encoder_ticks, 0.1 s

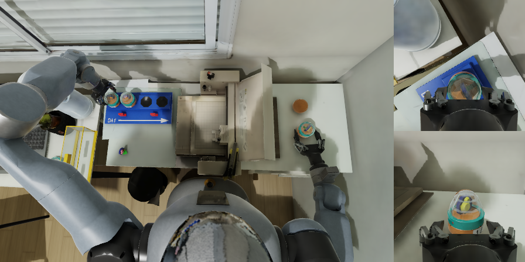R joints -104 64 52 104 31 6 -17, 375 -415 23, 95 9 -31, 10 -100 0, 79. L joints 118 56 -33 -75 147 26 -39, 508 445 66, 0 1 -100, 86 -51 0, 64. Camera 145 9 1002, 22 5 -97, 1 -100 -5
859,2778,2639,3236,2401,2111,1852,79,3387,2685,1670,1200,3726,2342,1607,64

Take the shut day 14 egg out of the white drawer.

860,2777,2639,3234,2405,2110,1850,40,3387,2685,1670,1200,3726,2342,1607,22
